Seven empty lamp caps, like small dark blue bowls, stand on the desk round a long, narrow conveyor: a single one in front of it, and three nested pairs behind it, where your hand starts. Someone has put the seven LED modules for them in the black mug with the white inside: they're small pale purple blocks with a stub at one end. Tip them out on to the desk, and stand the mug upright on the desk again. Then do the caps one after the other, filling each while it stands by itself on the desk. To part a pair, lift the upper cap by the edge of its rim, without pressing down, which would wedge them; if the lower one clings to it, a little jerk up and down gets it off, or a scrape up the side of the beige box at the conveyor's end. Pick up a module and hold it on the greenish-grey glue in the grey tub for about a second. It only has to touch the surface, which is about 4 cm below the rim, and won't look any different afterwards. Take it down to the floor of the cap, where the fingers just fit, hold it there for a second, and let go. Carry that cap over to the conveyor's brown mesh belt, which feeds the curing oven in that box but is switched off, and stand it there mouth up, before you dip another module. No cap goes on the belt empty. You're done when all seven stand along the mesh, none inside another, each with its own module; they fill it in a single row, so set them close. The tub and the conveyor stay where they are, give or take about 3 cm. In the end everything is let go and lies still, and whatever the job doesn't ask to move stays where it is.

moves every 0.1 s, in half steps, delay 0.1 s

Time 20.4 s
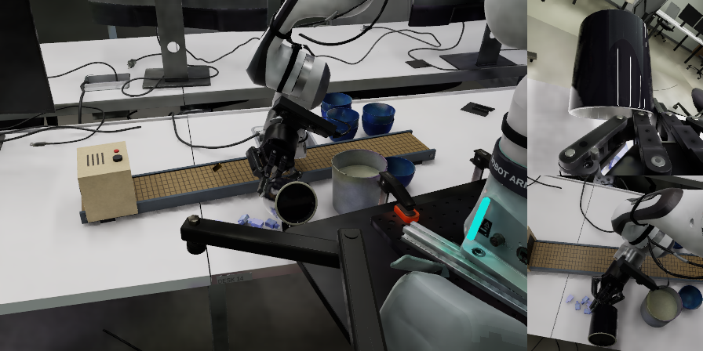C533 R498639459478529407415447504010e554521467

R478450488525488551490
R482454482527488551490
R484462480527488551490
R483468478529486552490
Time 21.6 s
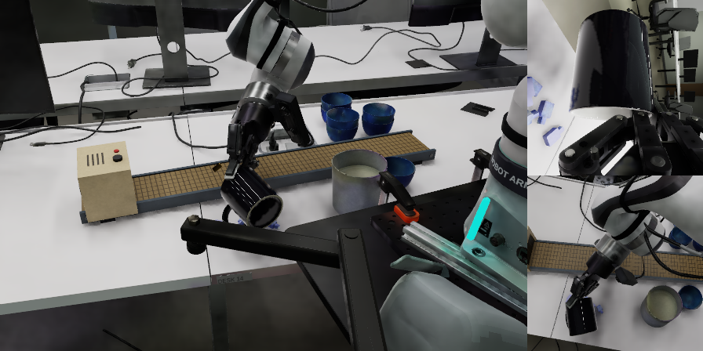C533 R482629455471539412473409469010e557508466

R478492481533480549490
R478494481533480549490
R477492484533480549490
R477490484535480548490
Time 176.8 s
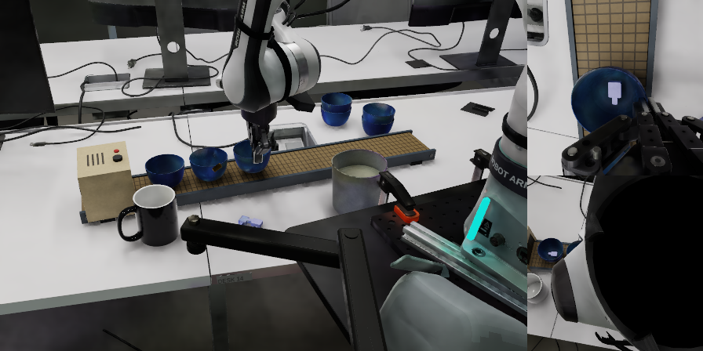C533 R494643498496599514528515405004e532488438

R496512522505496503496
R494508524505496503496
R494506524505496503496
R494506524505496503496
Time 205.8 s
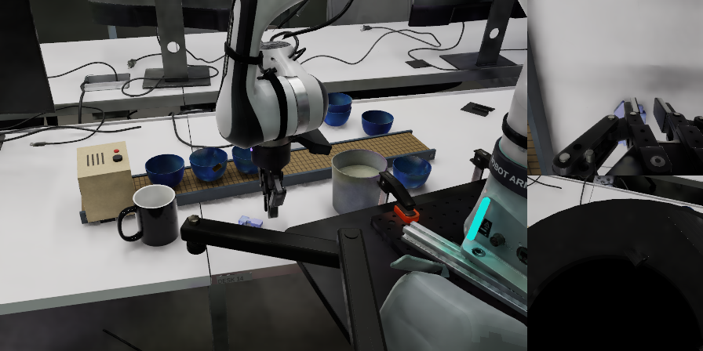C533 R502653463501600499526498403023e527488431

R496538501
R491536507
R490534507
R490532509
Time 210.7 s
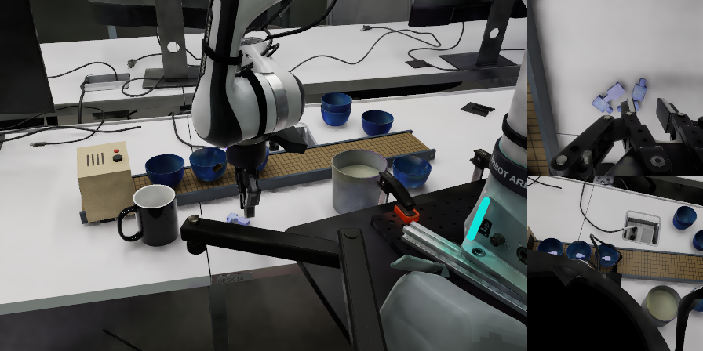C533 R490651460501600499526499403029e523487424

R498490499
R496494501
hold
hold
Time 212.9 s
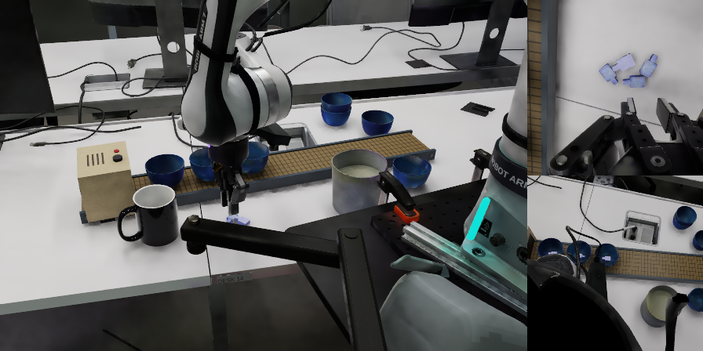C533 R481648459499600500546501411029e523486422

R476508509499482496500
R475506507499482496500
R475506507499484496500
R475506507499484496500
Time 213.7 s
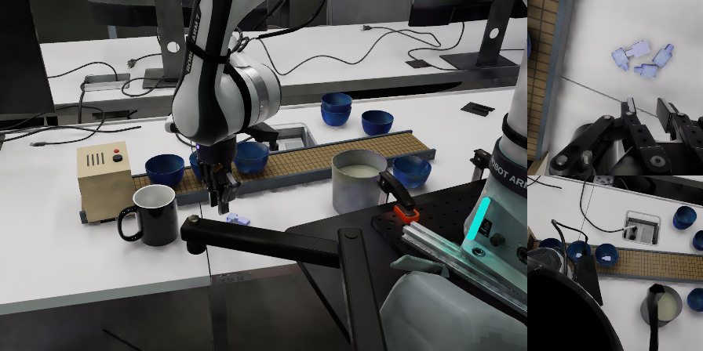C533 R475648459499600500556501417029e522488422

R495506505
R495506505
R495504505
R495504504
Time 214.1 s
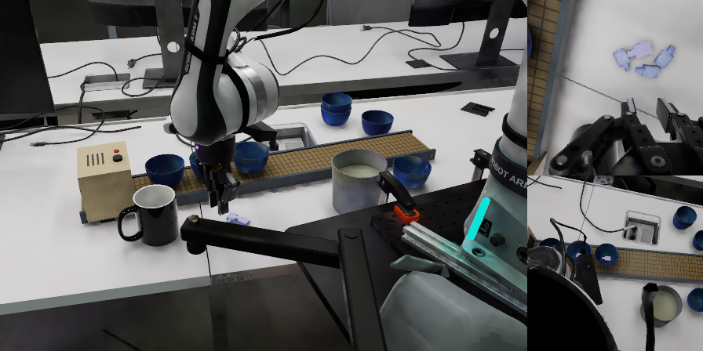C533 R475649460500600500558500418029e521489422

hold
hold
hold
hold
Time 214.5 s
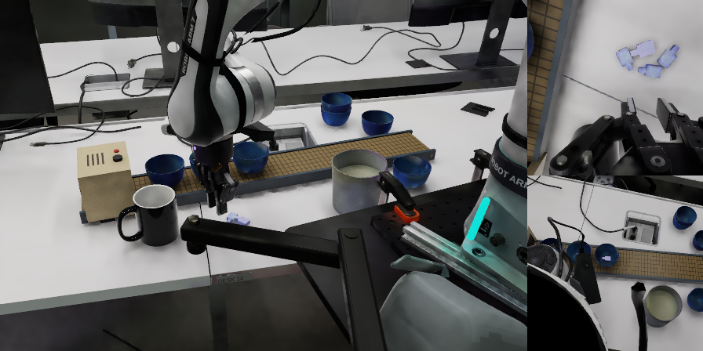C533 R475649460501600500559499419029e521489421

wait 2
R516500498501516502494
R532504497501532502494
R547506497501544502495
R557508496502552499500
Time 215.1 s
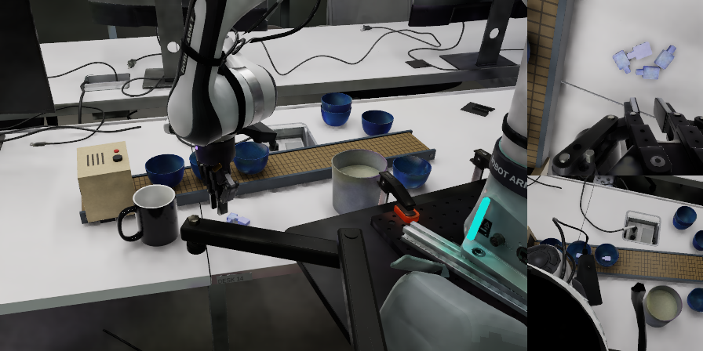C533 R476650460501600499552499415023e521489421

R560508498502554501500
R560506498502556501500
R560506498502556501500
R557504496502556501500
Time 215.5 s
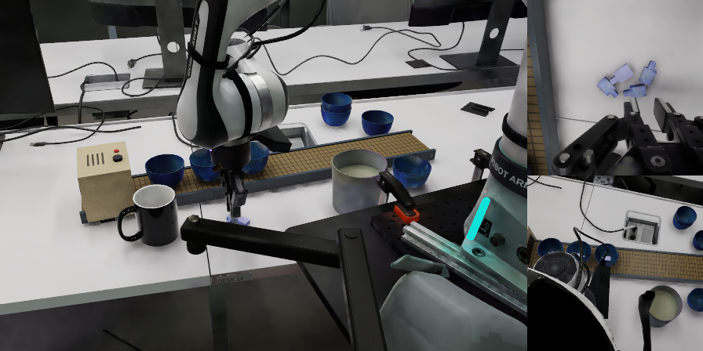C533 R484652460501600498529498404023e521490422

R548510495503548503500
R540516495503540503500
R527526494503528503500
R517530495503518503500
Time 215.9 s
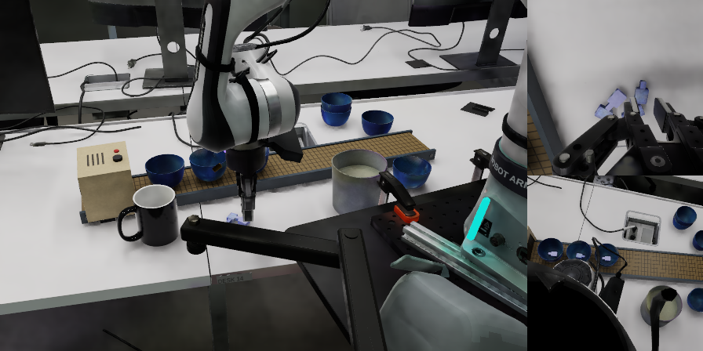C533 R490653460501600499510498401023e521490423

R512532497503512503500
R504528499503508503500
R499526502503508503500
R495522504503508503500
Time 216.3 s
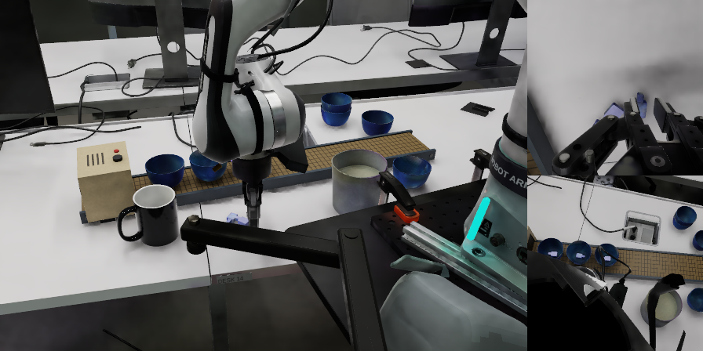C533 R493658459502600499505498400023e520493425

R493522504503506503500
R495522504503506503500
R495518504503506503500
R495514504503506503500
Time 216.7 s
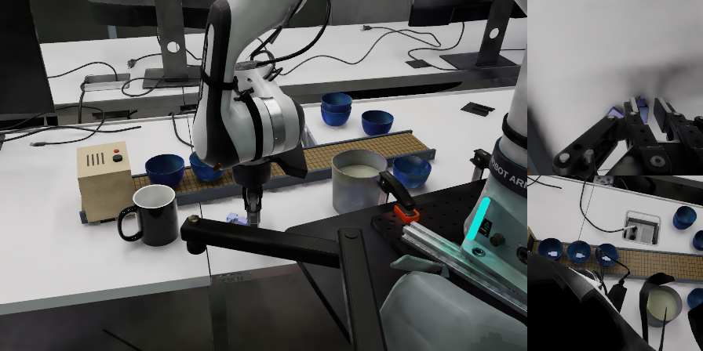C533 R493661459502600499505499400023e520496426

R495508504504506505500
R493504504504506505500
R495502504502506506500
R495500504501506504500
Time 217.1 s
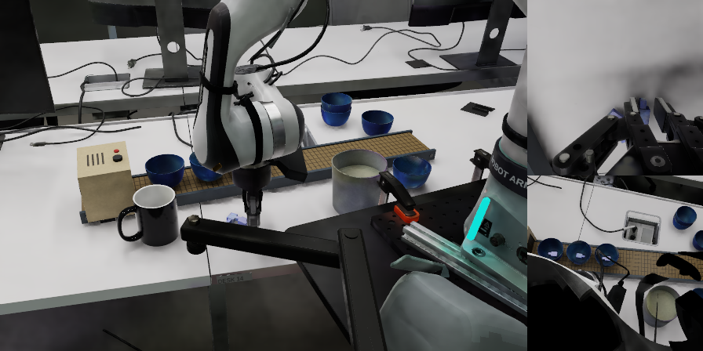C533 R493662459502600499505499400023e519497427

R497500503501506504500
hold
hold
hold
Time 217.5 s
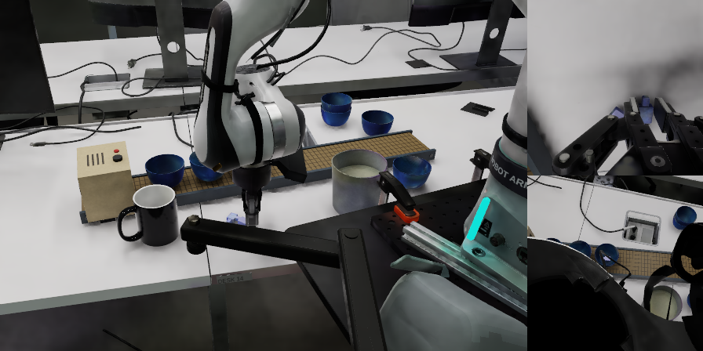C533 R492662460500600500502500400023e520497428

hold
hold
hold
R504500499499500498476
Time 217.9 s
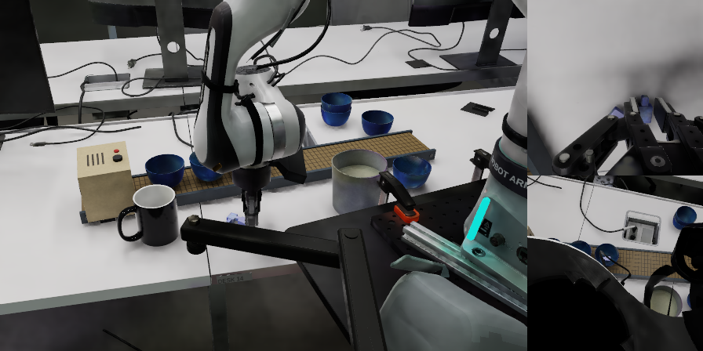C533 R492662460499600500502500400023e520497429

R504500499499500498476
R504500499499500498479
R504498499499498498484
R502498499499498498484
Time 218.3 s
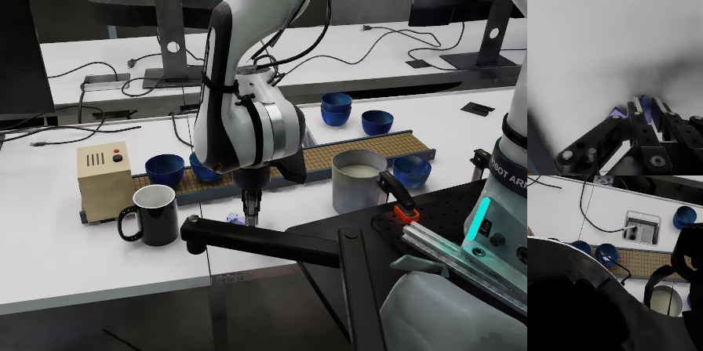C533 R492662460500600500502500400016e520497429

R502498499499498498484
R502498499
R504500499
hold
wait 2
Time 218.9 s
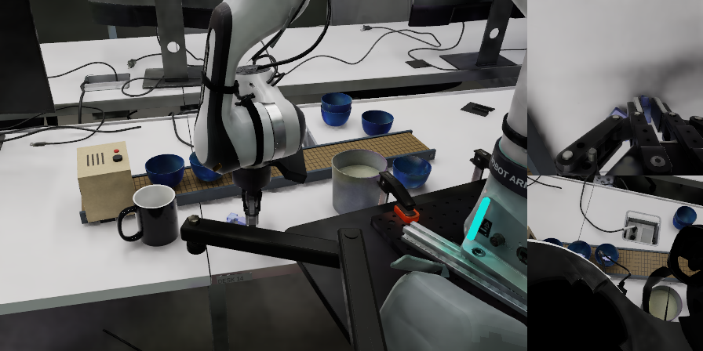C533 R492662460500600500503500400016e520497428

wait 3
R502472499
R504444499
R517422508500498500490
R529408513
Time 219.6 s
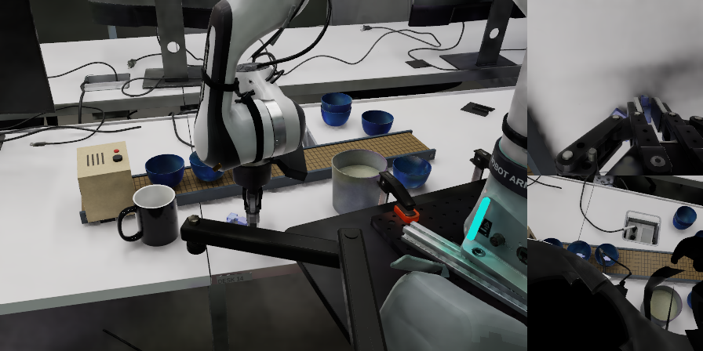C533 R493662460501600499502499400016e520496428

R557396523501494502490
R582390531501492502490
R603390540501488502490
R616392544499488502490
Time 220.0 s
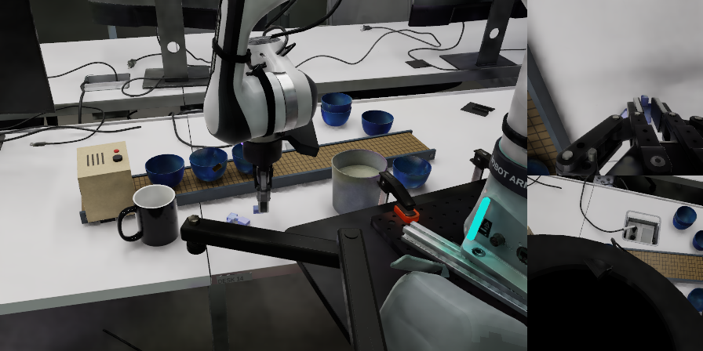C533 R500649464502600500504500400016e526485426

R610404544499488504490
R600416538497488505490
R586428534499488504490
R582438533499488504490
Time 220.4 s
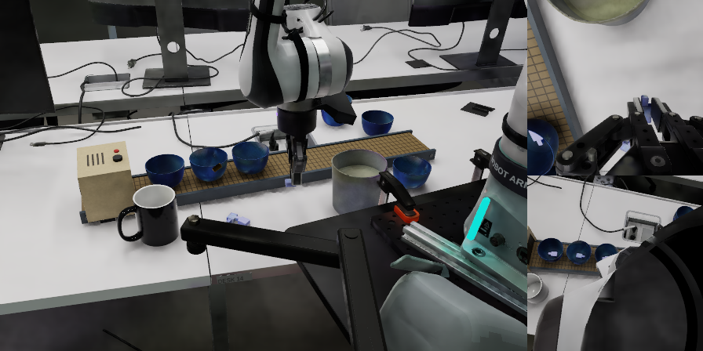C533 R516639472502600500507500400016e537475429

R578444534501488504490
R579448536501488504490
R582454539502488506490
R584460541502488506490
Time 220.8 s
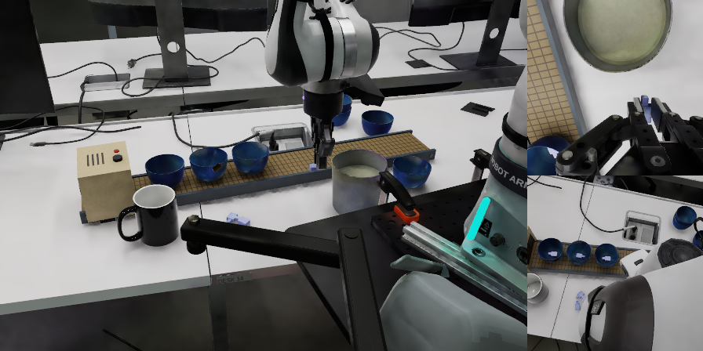C533 R527633476502600499510499400016e545470431

R575466539502490506490
R571476538502490506490
R566486535501488504490
R557502532501488504490
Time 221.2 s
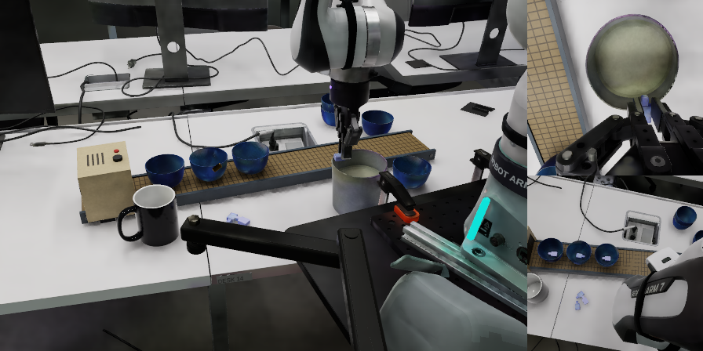C533 R540631482502600499512499401016e552467434

R548514530502490506490
R534532526502490506490
R525548524503490503490
R513544525507492502490
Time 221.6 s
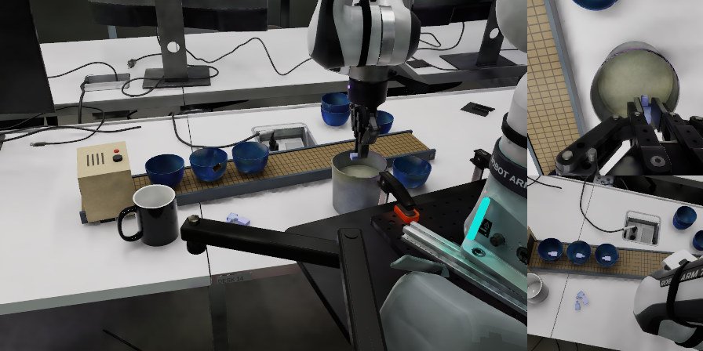C533 R549632484501600497515497401016e558467439

R501548527507492502490
R493546527507492502490
R489544528507494504490
R492540529507494504490
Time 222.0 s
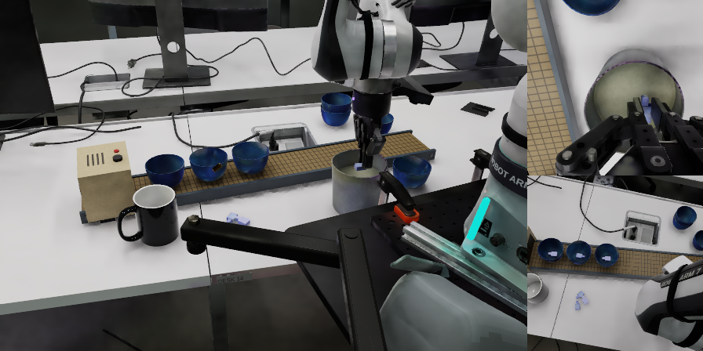C533 R552638484502600496517496402016e558472445

R494536529507496504490
R494530529507496504490
R494526529507496504490
R494524529507494504490
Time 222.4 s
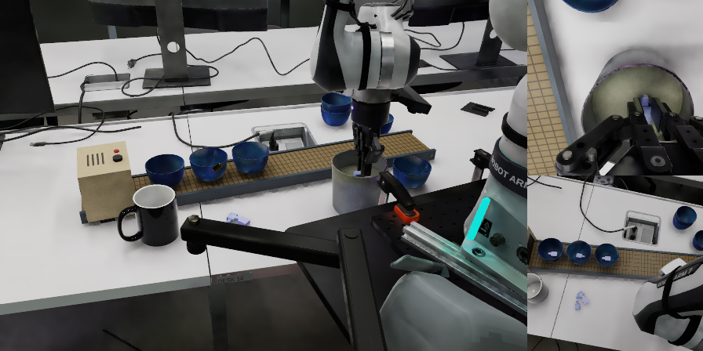C533 R552643484501600496517496402016e558476449

R493524527507494504490
R493520527507494502490
R493514527507496502490
R493510527507496504490
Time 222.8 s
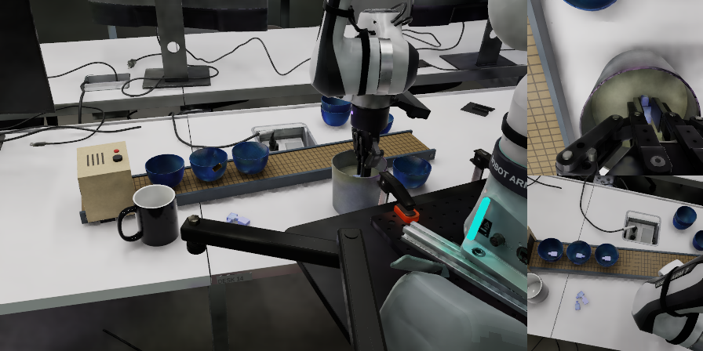C533 R552646484501600496517496402016e558478451

R493508527509496504490
R493508527507496504490
R493508525507496502490
R495508520505496503490
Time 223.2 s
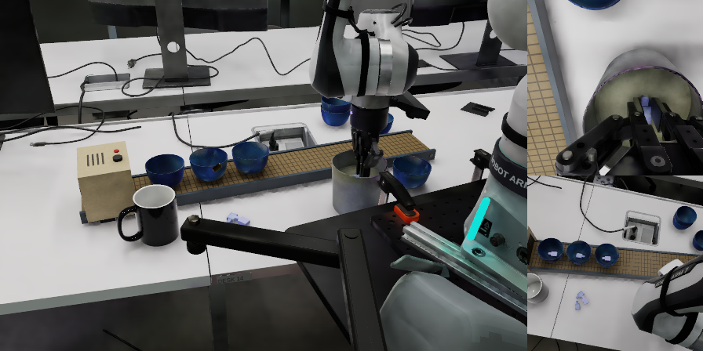C533 R551646486501600498518497402016e559479451

R496506516
R498506509
R499506504
R501506502
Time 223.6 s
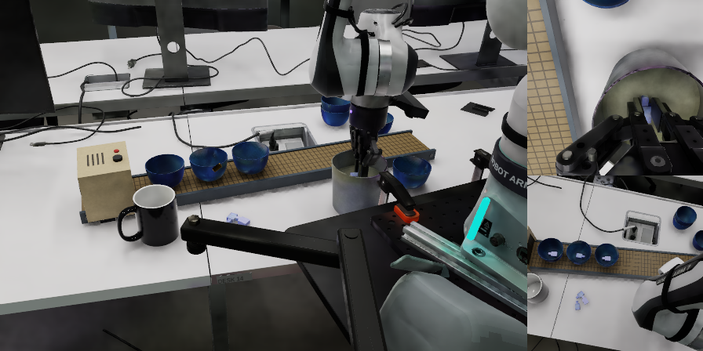C533 R551646487500600499520499402016e560479452

R501506502
R501506502
R501506502
R501506502
R501506502
R501506502
R501506502
R501506502
R501504502
R501502502
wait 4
R502466499
R502428501
R512412505500498500490
R517400501
R533402499498496499490
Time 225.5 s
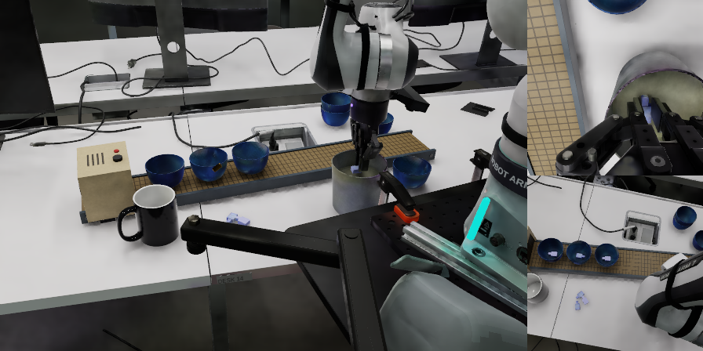C533 R551643490500600501520501402016e560478451

R546412495496494499490
R566428498496494499490
R578442503496494499490
R563456495494494500490
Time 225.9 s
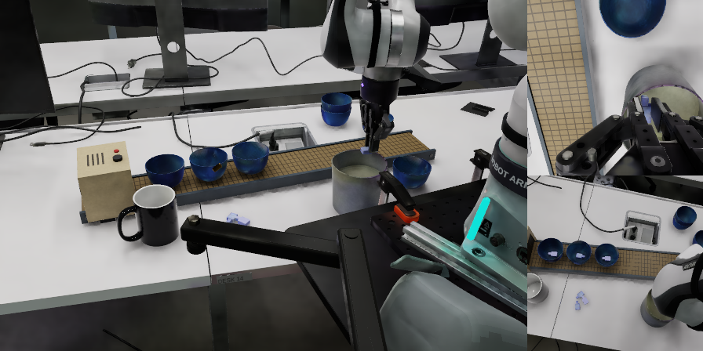C533 R558634496500600502522502403016e563471446

R566470500494494502490
R566482504494494502490
R558486506494494502490
R560500514494494502490
